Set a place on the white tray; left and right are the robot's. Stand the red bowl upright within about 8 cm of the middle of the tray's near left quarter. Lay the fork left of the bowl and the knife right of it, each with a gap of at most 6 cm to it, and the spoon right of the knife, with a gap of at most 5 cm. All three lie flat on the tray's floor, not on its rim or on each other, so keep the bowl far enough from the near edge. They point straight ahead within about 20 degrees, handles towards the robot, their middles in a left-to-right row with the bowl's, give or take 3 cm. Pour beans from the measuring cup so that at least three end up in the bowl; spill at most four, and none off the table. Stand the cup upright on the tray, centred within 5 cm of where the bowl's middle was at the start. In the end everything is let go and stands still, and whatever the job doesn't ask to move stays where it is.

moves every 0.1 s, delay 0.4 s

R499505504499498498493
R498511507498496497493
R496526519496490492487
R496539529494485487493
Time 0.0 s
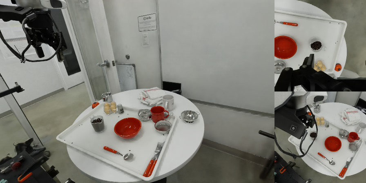C526 R413521377480597514407477529085e363449265

R494554540491479484488
R493563546488476482493
R494567550486474482488
R495568552485473483493
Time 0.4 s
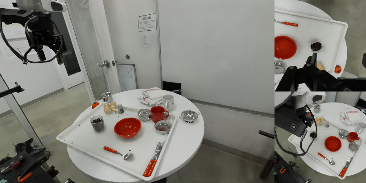C526 R412524379482598512405480526074e364448268

R496566554484473485488
R497565556483474486493
R497565558483475487494
R497566559482476487500
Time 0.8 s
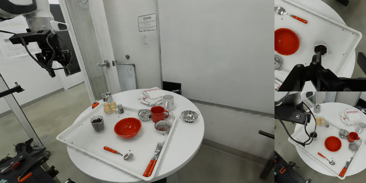C526 R408542390499600497400499505060e369445283

R496567560481477488500
R496568559480478489500
R496568557478479490500
R497569556477480490500
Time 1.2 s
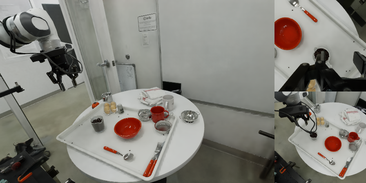C526 R406562402516597481404512476050e375447307

R498570555476481491500
R498571555476481492500
R501568550477483493500
R504565545479485494500
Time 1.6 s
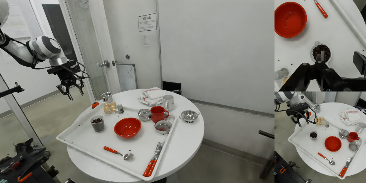C526 R403582415533589469414514451050e380458335

R508551534484489495500
R510537526490493496500
R510518519494496497500
R508502514497497498500
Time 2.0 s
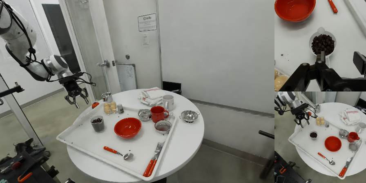C526 R401603426545578456426505433050e379480358

R507493512499498498500
R505490509
R504491507
R504493505499498498500
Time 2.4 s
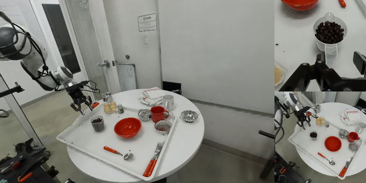C526 R402617431550572451431499428050e377498367

R503495504
R502497502
R502500501
hold
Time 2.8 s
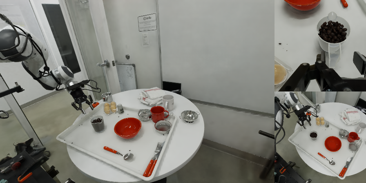C526 R402616433550572451431499428050e377499368

R501502500
hold
hold
hold
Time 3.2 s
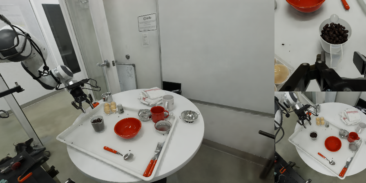C526 R403614434552570452432500427050e376499368

hold
hold
R501507498
R503514497500501500500
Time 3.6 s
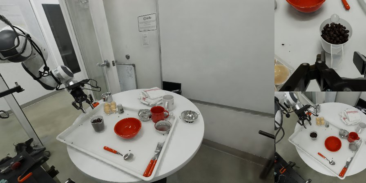C526 R403615434552570452432500427050e376500368

R507525494
R511533492
R510533493
R509529494
R506522496503501501500
R503515497504501501500
R501509499504502500500
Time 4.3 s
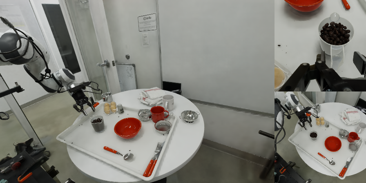C526 R405620432552569450432498427050e376503369

R500506499504502500500
R500505499503501500460
R500505499503501500460
R500505499503501500460
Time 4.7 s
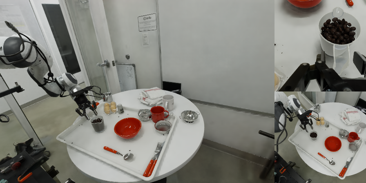C526 R407626430552569450432498427050e377506370

R499505498503501500463
R499503498503501500473
R499503498503501501474
R499503498502500501474
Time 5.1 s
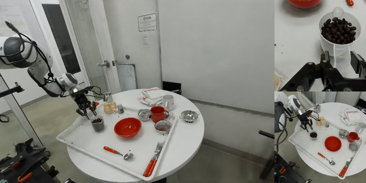C526 R407626430552569450432498427032e377506370

R499502498502500501474
R499500498
R499498498
R499493498
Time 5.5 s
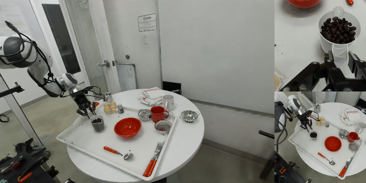C526 R407627430552569450432499427026e377505370

R499489498
R499487498
R499485499
R499486498
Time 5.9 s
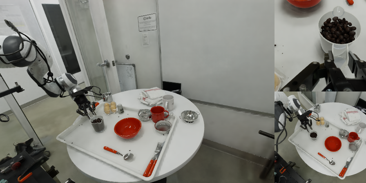C526 R407626430552569451432500427026e377505370

R498486498
R498488497
R498489497
R498489497
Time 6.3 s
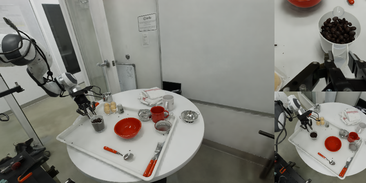C526 R407626430552570452432500427026e377503369

R498489497
R498489497
R498492497
R498495497
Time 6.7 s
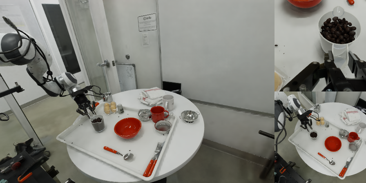C526 R407625430552570452432501427026e378503369

R498498497
R499500498
hold
hold
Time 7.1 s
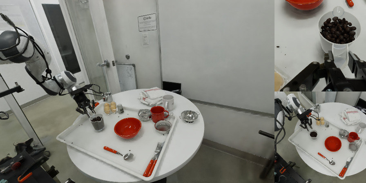C526 R407623430552571452432501427026e377501368

hold
hold
hold
R499501501
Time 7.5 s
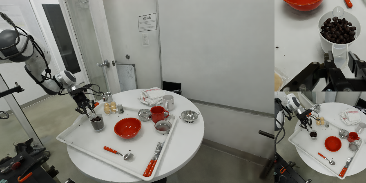C526 R407622429552570452432500427026e378500368

R499501501
R499501502
R500501502
R502501506500497501490
R504500510501493501490
R508500519501485502490
R512501529501478502490
R515501535501473501490
R515501536501471500490
R514503533501472499490
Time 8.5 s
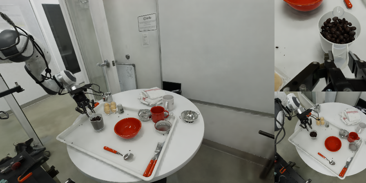C526 R407622430552571452433499426026e378500368

R512506528500473498490
R509510519500479497490
R508513513499483497490
R506514508499488498490
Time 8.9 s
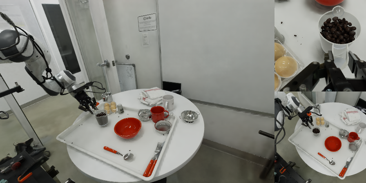C526 R411622439560572465450499413026e378500368

R505515506500491498490
R504512505500493498490
R504509505501494498490
R503505505501494498526
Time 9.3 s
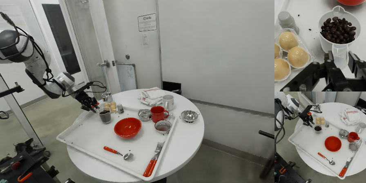C526 R412624444565571475465499406026e377501368

R503503505501494499526
R503503505501494499526
R503503505501495499519
R503503505501495499509
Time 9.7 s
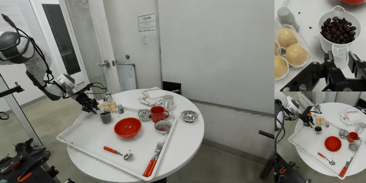C526 R412626444566571476467499406026e377502369

R503503505501495499500
R503503505501495499500
R503503505501495499500
R502503503501495499500
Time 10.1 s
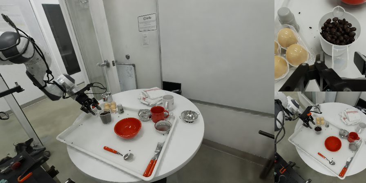C526 R413626444566571476467499406052e377502369

R501503501500496499500
hold
hold
hold
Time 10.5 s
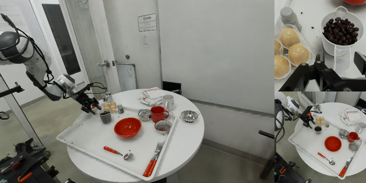C526 R413626445567571478469500405052e377502369

hold
hold
hold
R497492501
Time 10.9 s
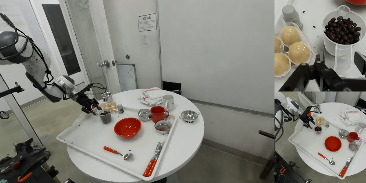C526 R413627445568570480472500404052e376501369

R494486502
R492474498504503501500
R491465493507505502500
R502465475516514505500
R513470459525521507500
R527480442530528511495
R536486430533532513495
R540491425533535514494
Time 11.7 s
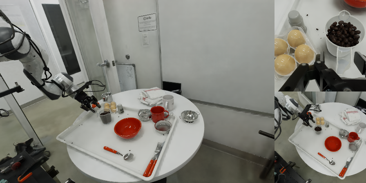C526 R412621446568571482471504404052e376496367

R538493425533535514500
R536496427531535514500
R534499429529535515500
R531504434525532514495
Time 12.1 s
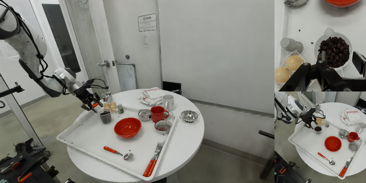C526 R421617435557581490448527419047e383481358

R530507440522530513495
R522508455515523509500
R516508469510517506500
R507504487506510503500
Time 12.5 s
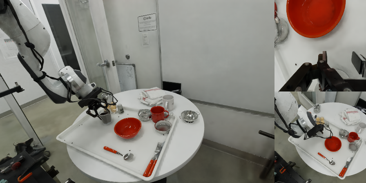C526 R435618414542591500420537452044e392469346

R503501499504506501500
R501500504502503500500
R503499505
R503499504
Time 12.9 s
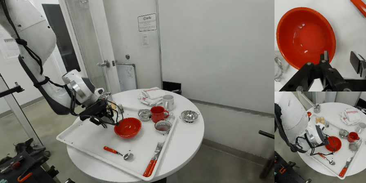C526 R443621399533594506409533476040e397467341

R503499504
R503499504
R503499504
R503500503
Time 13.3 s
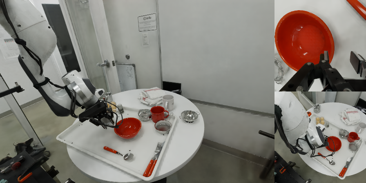C526 R443621398532595507408533479040e398467341

R502500502
R502501501
R501502500
R501502499
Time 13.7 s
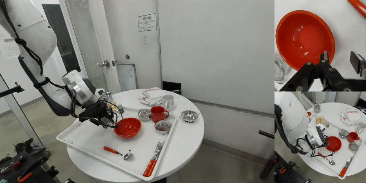C526 R443621399532594507408533480040e398467341

R501502499
R501502499
R501502499
hold
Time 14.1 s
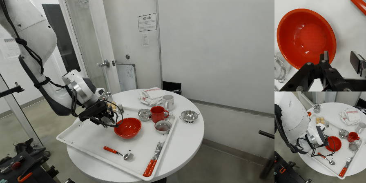C526 R443620399533594507408533480040e398467341

hold
hold
hold
hold
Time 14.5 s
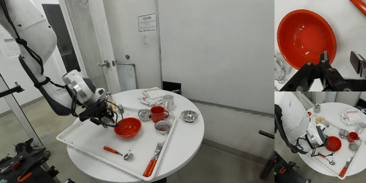C526 R443620399533594507408534480040e398467341

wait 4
R504507503
R508515506
R512526507
R515535507
R513535506
R511531505
R508522504
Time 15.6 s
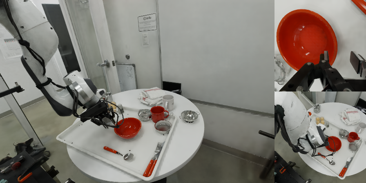C526 R444622400533594506408534480040e398469343

R506515503
R504507503502499500461
R502502503502499500460
R501499503501499500463
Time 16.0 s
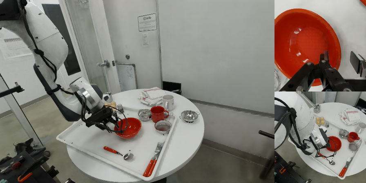C526 R447632400533594505408533480040e401476349

R501498503501499500473
R500498502501499500483
R499498501501500500493
hold
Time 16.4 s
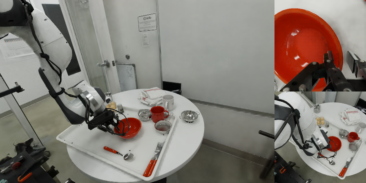C526 R449635400533594505408533480022e402479351

R499499499
R499499498
R499499497
R499494497
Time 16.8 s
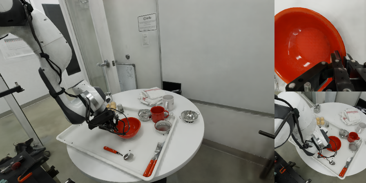C526 R449635401533594506408533480005e401480351

R498490497
R498482498
R498475498
R498473498
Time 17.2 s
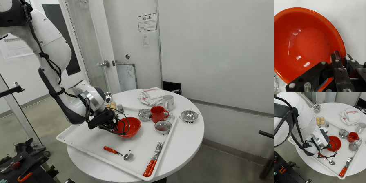C526 R449635401533594507408534480004e400480352

R498473497
R498479495
R498485493
R499490493
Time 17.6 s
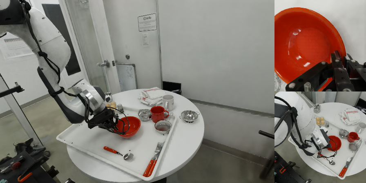C526 R449633402533594507408534481004e400478351

R499492494
R499492495
R500492495
R500492496
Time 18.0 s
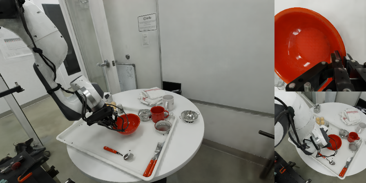C526 R449629402533594508408534482004e400475348

R500494497
R500496498
hold
hold
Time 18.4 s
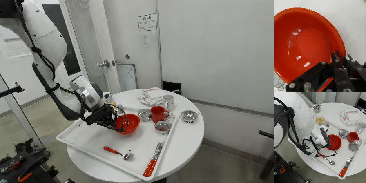C526 R448628401533594507408533481004e400474347

R500502501
R500502501
R500502501
R500502501
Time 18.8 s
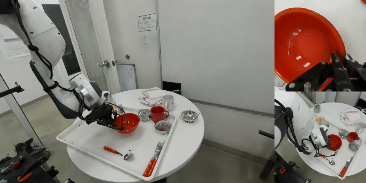C526 R448626400533594506408533481004e400472345

R500502501
R500502501
R500502501
R500502501
R495497500
R491492499
R470489494
R450486489
R428485484
R417486479
R413487483
R413487488
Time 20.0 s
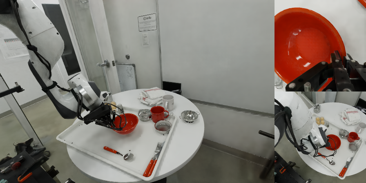C526 R444626400532595506408533480004e398471345

R419488504
R423489518
R434497531
R444505537
